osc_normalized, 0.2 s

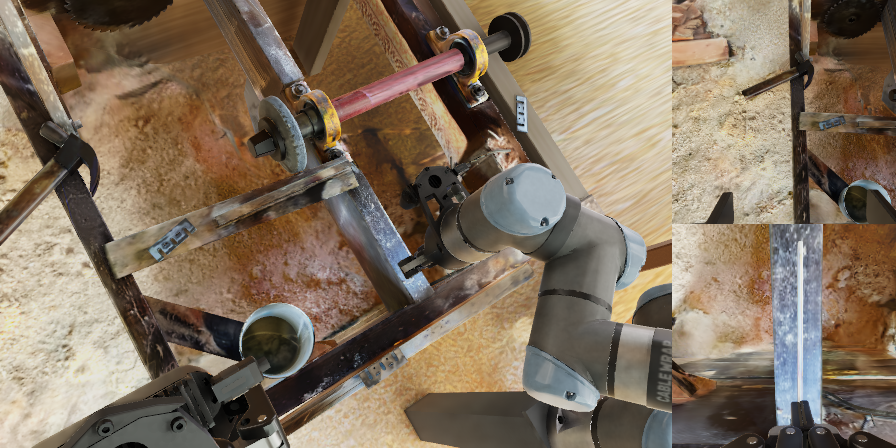R 371 -113 52, -1 0 -100, 0 -100 0, 2. L 376 309 426, 50 2 -86, 0 -100 -2, 88. Camera 371 275 857, 13 -35 -93, -49 -84 25

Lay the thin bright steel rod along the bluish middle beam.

[0.000, -0.002, -0.017, 0.000, 0.000, 0.000, 1.00, 0.000, 0.000, 0.000, 0.000, 0.000, 0.000, -1.00]
